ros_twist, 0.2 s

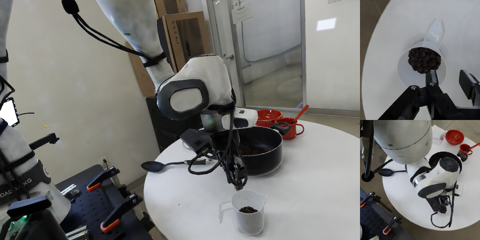R 438 -234 121, -3 -9 -100, 35 93 -9, 37. Camera 133 -522 474, 51 80 -32, 77 -59 -24

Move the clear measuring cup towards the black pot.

twist: {linear: {x: 0.002, y: 0.001, z: -0.105}, angular: {x: 0.00, y: 0.00, z: 0.00}}
gripper: {position: 0.037}
